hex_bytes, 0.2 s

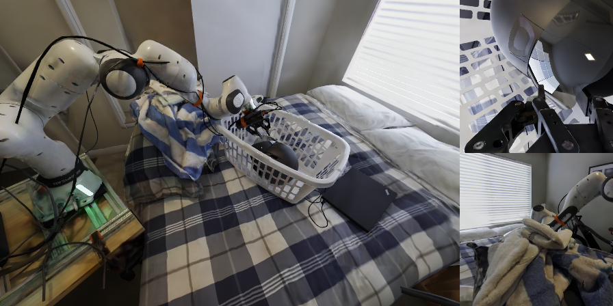R 192 558 722, 57 82 -9, -80 58 14, 42. Camera 732, 1 69 72, 100 -1 0

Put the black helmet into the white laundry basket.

7D98438247C17FE8037F4
